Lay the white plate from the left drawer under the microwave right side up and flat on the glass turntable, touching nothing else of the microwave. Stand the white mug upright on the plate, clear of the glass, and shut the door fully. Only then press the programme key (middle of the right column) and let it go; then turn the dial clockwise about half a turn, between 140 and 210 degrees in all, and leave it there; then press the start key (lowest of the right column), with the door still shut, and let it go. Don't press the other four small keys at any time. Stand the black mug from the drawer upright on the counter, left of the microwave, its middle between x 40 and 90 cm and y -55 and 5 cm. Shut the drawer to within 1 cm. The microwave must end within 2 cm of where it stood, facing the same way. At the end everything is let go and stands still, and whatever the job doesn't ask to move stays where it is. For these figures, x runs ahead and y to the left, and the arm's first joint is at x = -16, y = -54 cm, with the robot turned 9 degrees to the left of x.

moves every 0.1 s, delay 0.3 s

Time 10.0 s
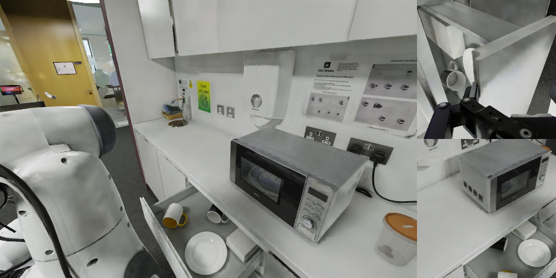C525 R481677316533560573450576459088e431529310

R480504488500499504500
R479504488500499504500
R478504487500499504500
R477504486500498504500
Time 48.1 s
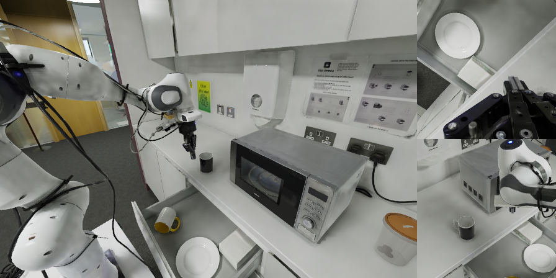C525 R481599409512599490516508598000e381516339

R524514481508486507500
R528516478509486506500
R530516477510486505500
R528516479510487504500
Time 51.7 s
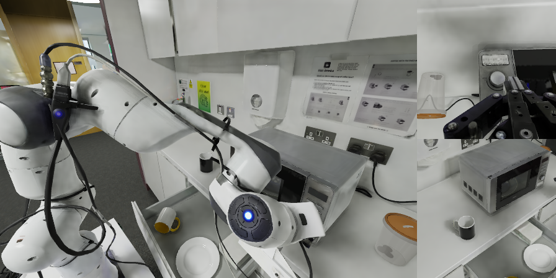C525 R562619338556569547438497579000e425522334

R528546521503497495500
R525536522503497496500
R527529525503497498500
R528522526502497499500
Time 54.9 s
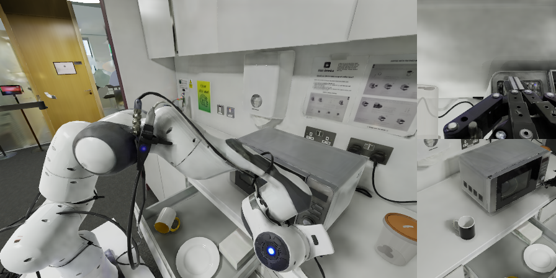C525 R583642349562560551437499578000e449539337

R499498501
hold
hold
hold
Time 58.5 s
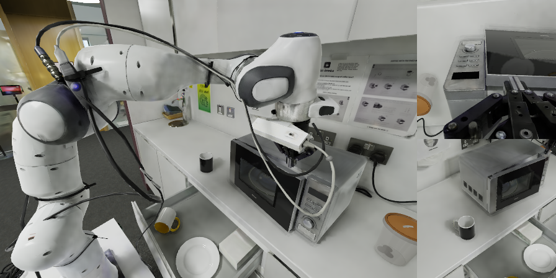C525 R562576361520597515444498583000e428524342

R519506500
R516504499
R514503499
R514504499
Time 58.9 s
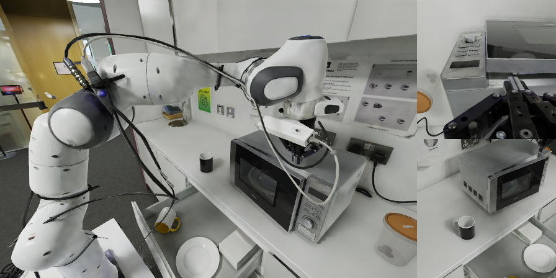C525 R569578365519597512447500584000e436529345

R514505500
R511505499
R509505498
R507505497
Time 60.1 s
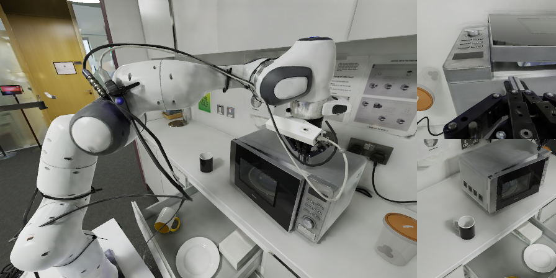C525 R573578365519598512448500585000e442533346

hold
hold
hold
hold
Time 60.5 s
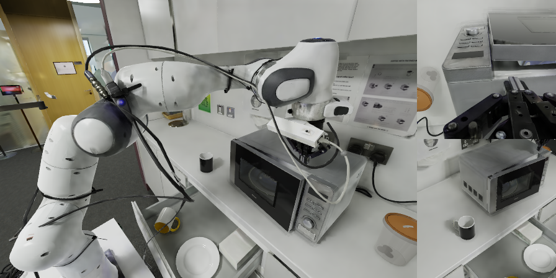C525 R574579366518597513447499585000e443534346

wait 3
R499509500
R499517501
R499526501
R501531502
R502532503
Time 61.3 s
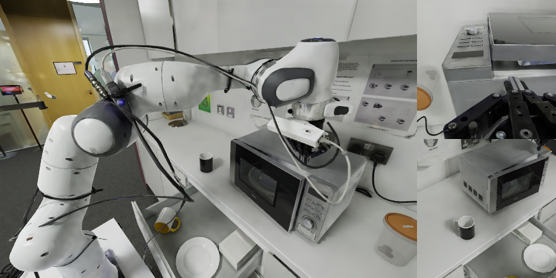C525 R574579366518598513446499584000e443534346

R501532504
R494522500
R487513495500501498500
R473505488500507498500
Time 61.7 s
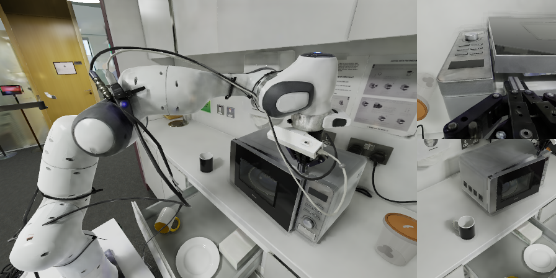C525 R574587365516598513446498584000e443534346

R461499482499512498500
R460497483499513499500
R453498482498516499500
R449500481497518499500
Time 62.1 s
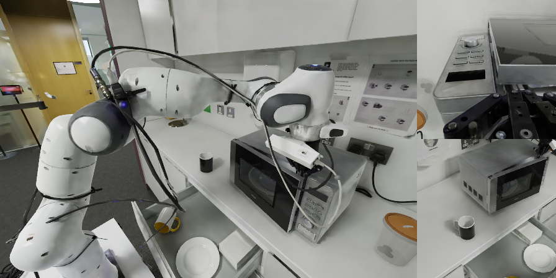C525 R572592364516598513448497586000e441532345

R450502482497519499500
R446503483497520500500
R444503484497520500500
R447503486497519499500
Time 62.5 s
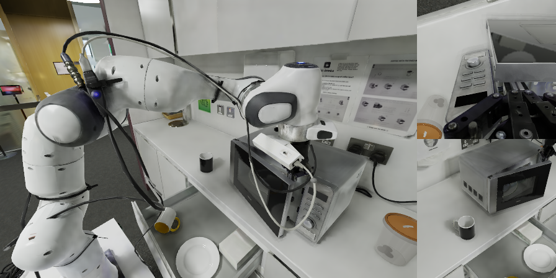C525 R561591358517598510463497593000e429525342

R445503488498520499500
R444503490498521499500
R447503492498519498500
R445503495498519498500
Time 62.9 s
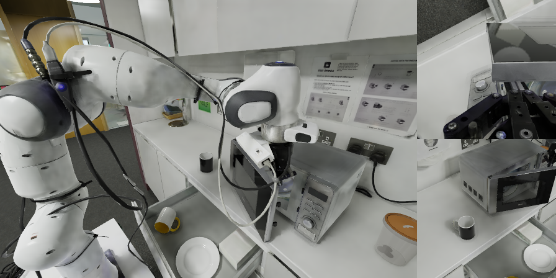C525 R548591354515599505481497598000e417519338

R444503497498520498500
R447503498498519498500
R446503500498519498500
R445504500498520499500
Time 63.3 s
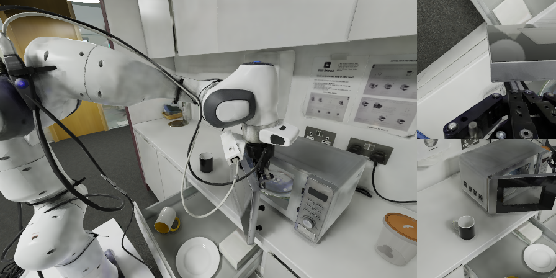C525 R536591351513599502498498600000e407517335

R447504500498519499500
R445504501498520500500
R443503502498520500500
R446503502497519500500
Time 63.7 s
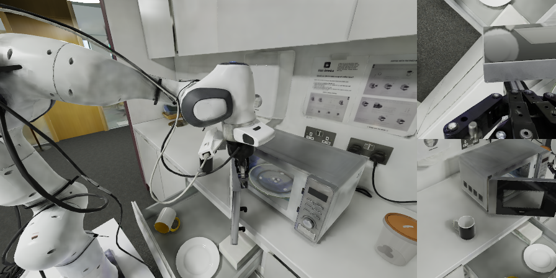C525 R521591353513599500519497598000e394515330

R446503504497520500500
R446504506497521500500
R450504506497520499500
R450504508497520499500
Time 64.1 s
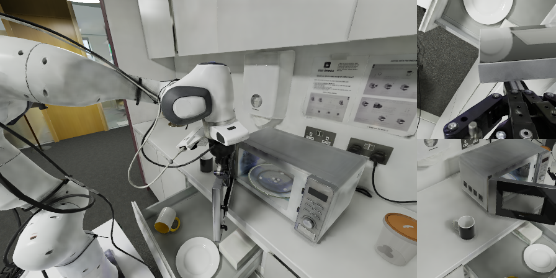C525 R509591355510599499535497594000e385516328

R449504510498521499500
R452504510499520500500
R452504514500520500500
R452505518500521500500
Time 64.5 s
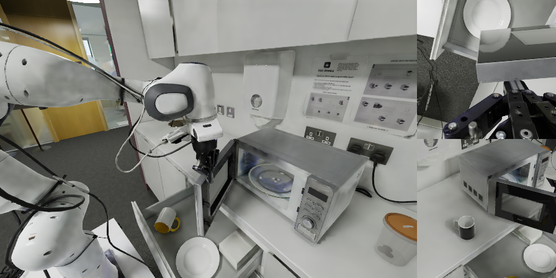C525 R496590360508600497552499586000e375517327

R459505515500519500500
R463505515500517500500
R467505513501516500500
R469505514501516500500
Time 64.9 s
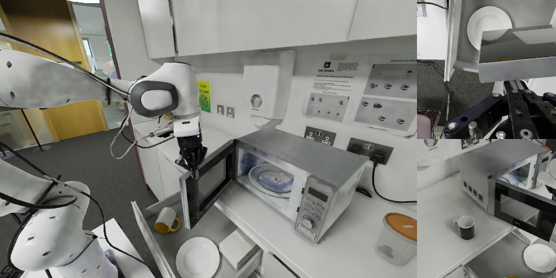C525 R484590365506600495566500575000e367519326

R469505514501516500500
R477505509500512499500
R484505503500509499500
R501504489500506499500
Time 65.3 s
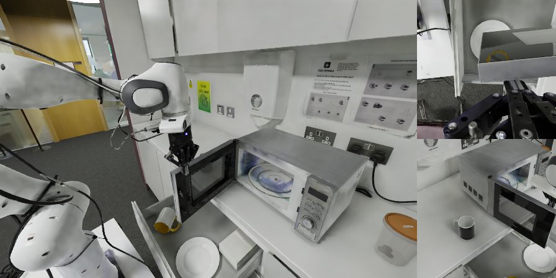C525 R476590371504600495576500565000e362521326

R514503479500505499500
R527502472500504500500
R537502470
R544501471
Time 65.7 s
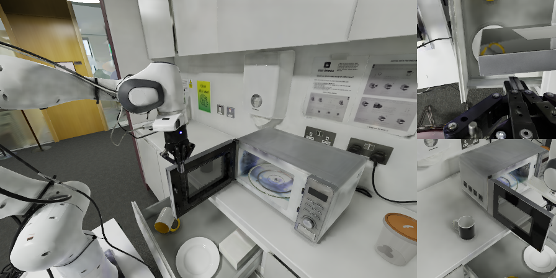C525 R473590373504600495580499560000e360522326

R549497472
R550494473497499498500
R547492475497499498500
R537494481497499498500
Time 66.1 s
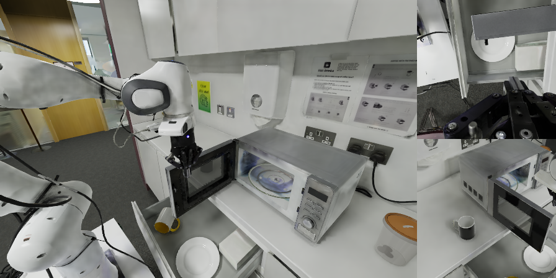C525 R482589364503600498582499557000e365520329

R531477485497499498500
R528459487496499498500
R521463489496499499500
R513475490496500500500
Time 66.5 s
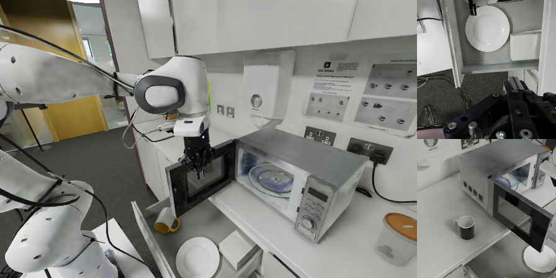C525 R491587359503600498582498557000e371518330

R508491491496500501500
R505500492496500501500
R504502492496500501500
R503502492496500500500
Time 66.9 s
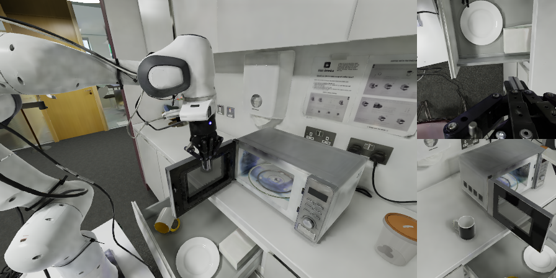C525 R496577358505600498582497558000e375517331

R502501493497500500500
R501500496
R500499498
hold
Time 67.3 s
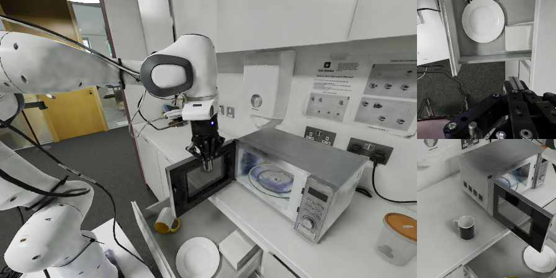C525 R497577357505600496582499558000e376517332

hold
hold
hold
hold
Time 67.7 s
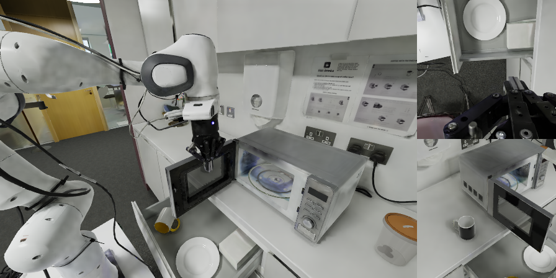C525 R497577356505600495581499558000e377516332

R501506503501502500500e502500500
R506520508505506502500e509498500
R512542515509514504500e519497502
R519569524515524506500e531496503
R523594530520535508500e542496504
R523613529522545511500e551497506
R518625523521555514500e557499507
R512632512518563516500e561502508
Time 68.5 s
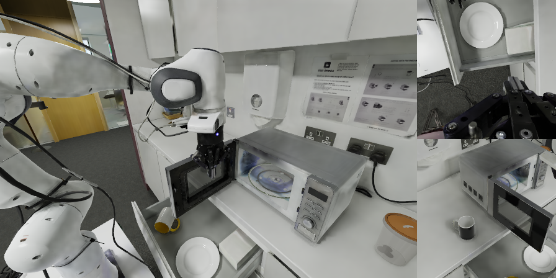C525 R500588358500600501589500546000e383516332

R502634498513570517500e562506509
R491632482507574518500e560509509
R479626467502576518500e556512509
R469615454496574517500e551514509
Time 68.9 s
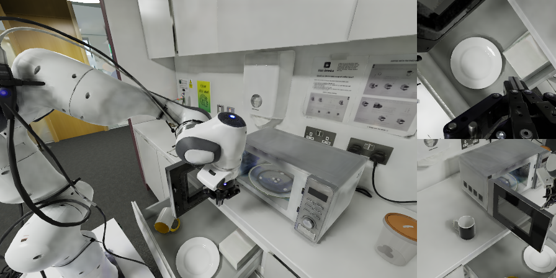C525 R504624363491597523599510496000e399516335

R461600444492568516500e545515508
R458582443489560513500e537514508
R461561451489549510500e528512507
R470539465491535506500e516508505
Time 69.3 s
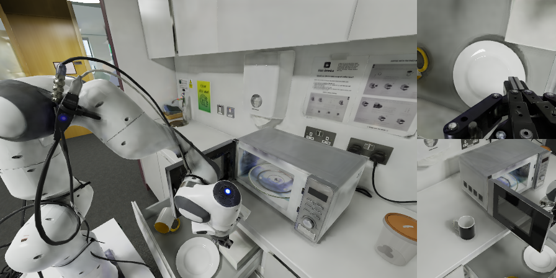C525 R496666352492595531563529427000e419520337

R482519481494522502500e506503503
R492506491496513500500
R497500496497509498500
R498498497498507498500
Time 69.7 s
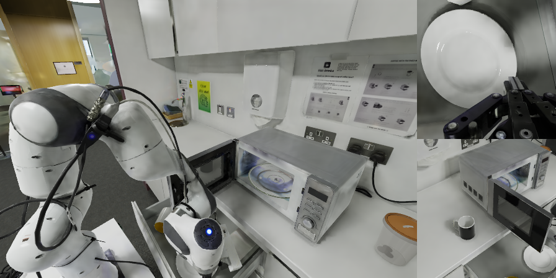C525 R486682340492596525529526408000e428523339

R497498497498506498500
R497498496498505498500
R496498497499504498500
R496498499500503498500
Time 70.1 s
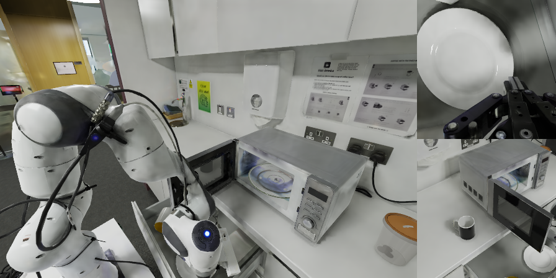C525 R486683340492597524525525407000e428524339

R497497500
R499496501
R500496501
R501497501
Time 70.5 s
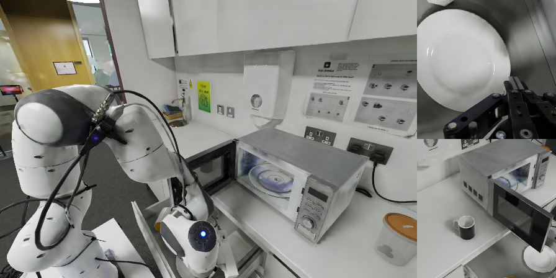C525 R486683339494597523521524405000e428524340

hold
hold
hold
hold
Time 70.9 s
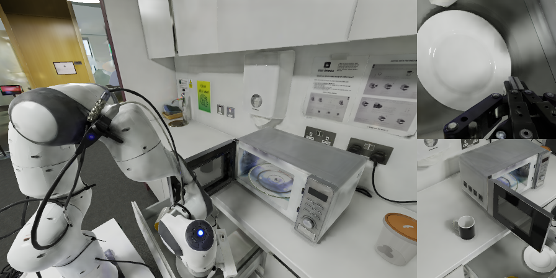C525 R485682339496597524521524405000e427523339

hold
hold
hold
hold
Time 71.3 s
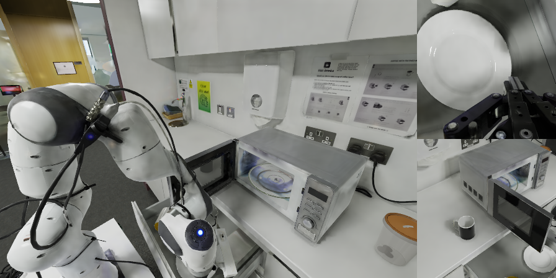C525 R485682339496597524522524405000e426523339

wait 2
R500512503500500501536
R500523507500500501536
R500533509499500501533
R503539508498500501525
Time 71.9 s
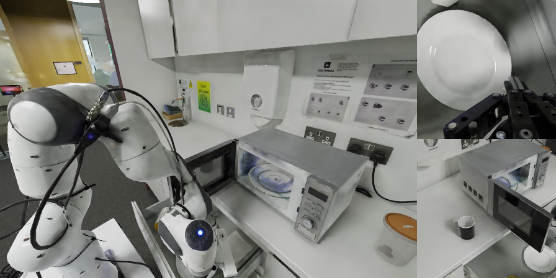C525 R485682339496597524522524405001e427523339

R506537506498499501516
R507533503498499500507
R508528502
R508524502
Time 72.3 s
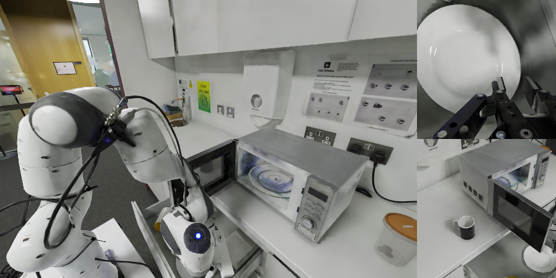C525 R483688343495597525521525406033e432526341

R507517505
R506511508500500500500
R505506512505500501500
R504503516510500502500
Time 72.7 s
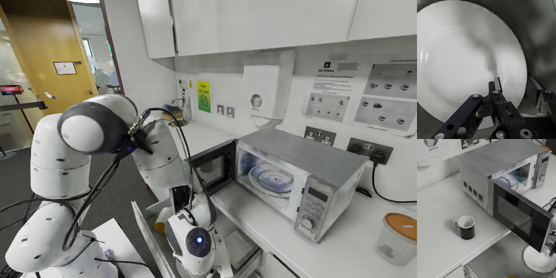C525 R483696344495597524522525406037e439531343

R502501518515500503500
R502499519518501504500
R502499519518501504500
R502499518516500504500
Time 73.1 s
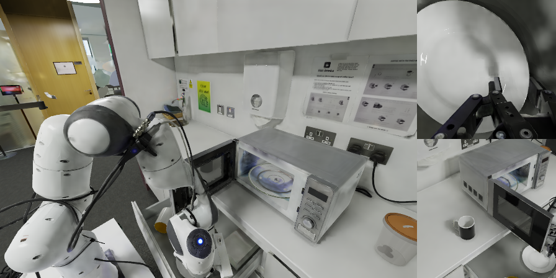C525 R483696347494596528522529407037e440532343

R502500517514500503500
R503502513510500502500
R503502513509500502500
R502502513510500503500
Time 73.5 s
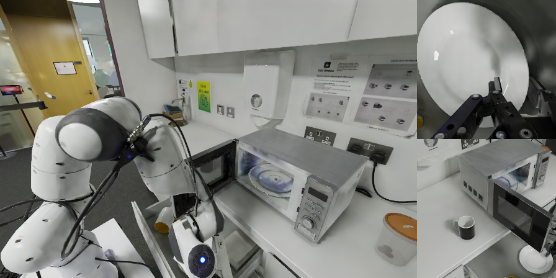C525 R482695352491589545520545413037e442532339

R501501514511500503500
R502501513510500503500
R502502509508500503500
R503503507505500502500
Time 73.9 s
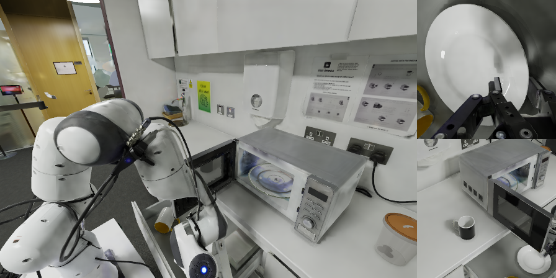C525 R481694355489585552519553417037e443533337

R503503505503500502500
R503503505
R502502505
R502502504
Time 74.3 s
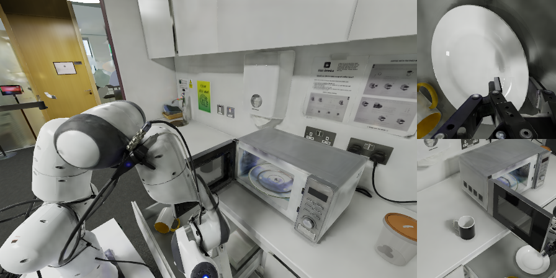C525 R481694356488582556519557420037e444534336

R502502503
R501502501
hold
hold
